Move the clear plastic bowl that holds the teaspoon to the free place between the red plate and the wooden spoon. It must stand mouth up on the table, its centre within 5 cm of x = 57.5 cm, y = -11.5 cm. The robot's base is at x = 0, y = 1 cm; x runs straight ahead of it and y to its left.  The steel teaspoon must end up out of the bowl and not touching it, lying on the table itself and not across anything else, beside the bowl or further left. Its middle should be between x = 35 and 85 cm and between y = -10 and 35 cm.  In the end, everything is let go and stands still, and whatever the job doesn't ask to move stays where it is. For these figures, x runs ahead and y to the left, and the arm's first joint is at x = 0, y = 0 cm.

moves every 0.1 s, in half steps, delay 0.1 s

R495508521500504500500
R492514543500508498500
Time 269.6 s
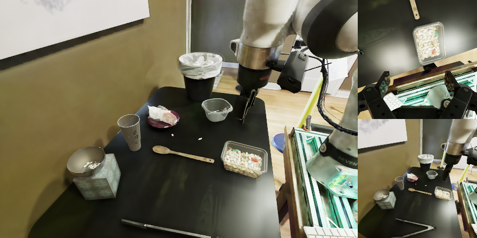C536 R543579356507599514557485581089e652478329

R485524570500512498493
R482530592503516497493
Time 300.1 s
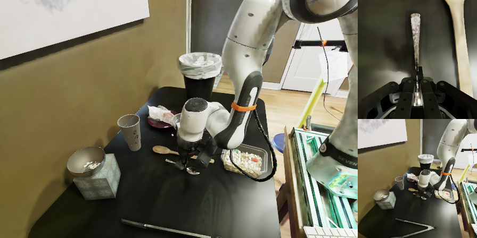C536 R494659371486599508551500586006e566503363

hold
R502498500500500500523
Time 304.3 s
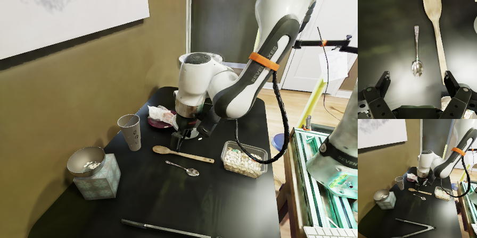C536 R495624371486599508551500586088e590483360

R498504500
R498504500
R498504500
R498504500
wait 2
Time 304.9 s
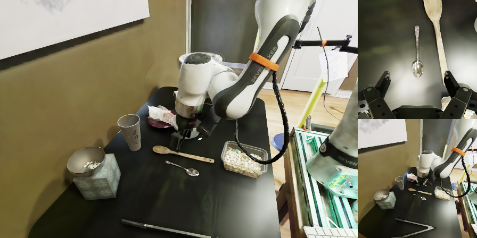C536 R495624371486599508551500586088e590483360

hold
hold
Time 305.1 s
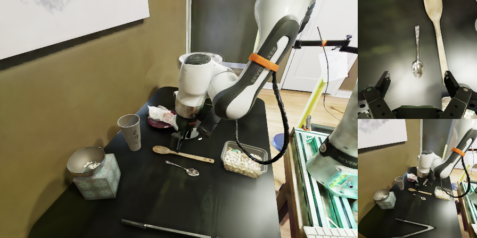C536 R495624371486599508551500586088e590483361

hold
hold
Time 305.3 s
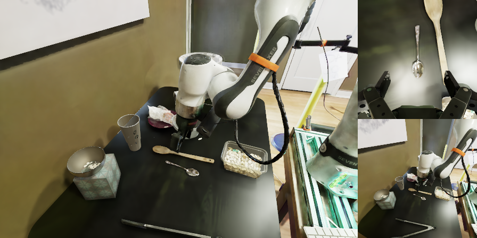C536 R495624371486599508551500586088e590483361

hold
hold
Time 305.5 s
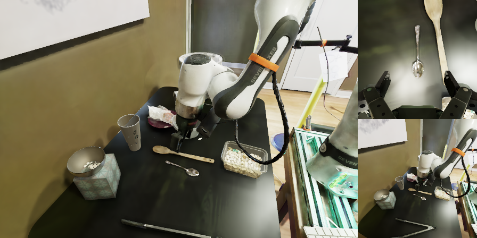C536 R495624371486599508551500586088e590483361

done
